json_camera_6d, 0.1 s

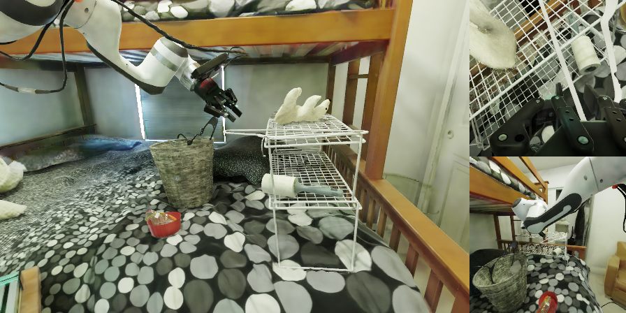R 2 -140 829, 73 68 -5, -59 59 -55, 34. Camera 510, -1 -95 -30
{"arm": {"position": [0.002, -0.140, 0.829], "rotation": [0.342, -0.430, -0.836, -0.594, 0.590, -0.546], "gripper": 0.034}}

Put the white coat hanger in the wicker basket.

{"arm": {"position": [-0.003, -0.137, 0.838], "rotation": [0.408, -0.559, -0.722, -0.557, 0.474, -0.682], "gripper": 0.034}}
